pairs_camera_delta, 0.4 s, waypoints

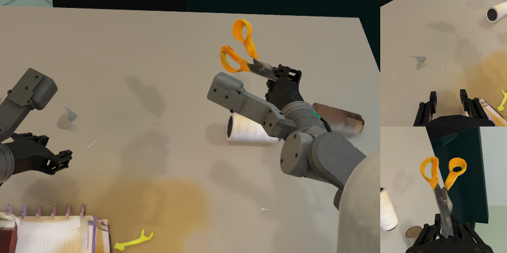R 148 -85 878, -7 -51 86, 32 -83 -46, 18. L -219 36 809, 29 -8 95, 86 47 -22, 41. Camera 854, 11 -57 -81

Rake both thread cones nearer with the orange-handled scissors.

R: position x=+11 y=+16 z=+13 rotation rx=-4.2 ry=-9.0 rz=+18.4 grip=-18 | L: position x=+0 y=+0 z=+0 grip=+1
